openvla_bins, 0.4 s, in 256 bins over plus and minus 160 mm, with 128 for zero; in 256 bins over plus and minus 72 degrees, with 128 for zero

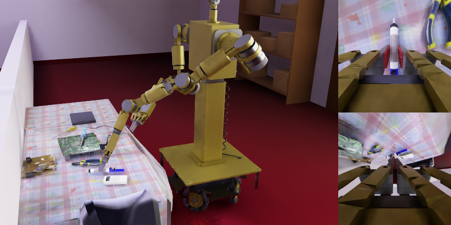R -203 90 1922, -43 77 -47, 86 19 -47, 0. L -343 280 1780, -40 91 13, -9 -18 98, 18. Base. Camera 907, 0 -94 -34

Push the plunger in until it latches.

128 129 128 128 128 128 0 129 132 130 128 128 128 0 128 128 128
